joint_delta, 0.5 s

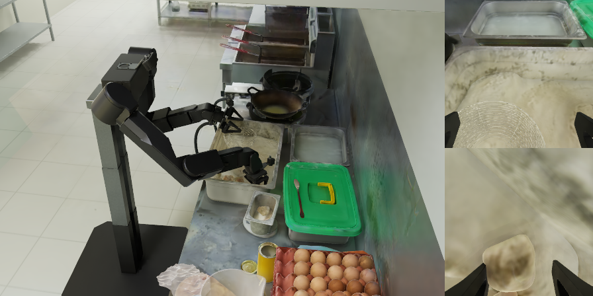R joints -50 11 70 -59 -39 -11 69, 551 -64 64, 30 -6 -95, 58 -78 23, 53. L joints -2 -6 1 113 6 0 -42, 440 229 202, 93 -2 -37, -3 -100 -2, 99. Camera 549 -1548 1284, -9 82 -56, 99 11 0

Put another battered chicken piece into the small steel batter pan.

R500494504501505502498493
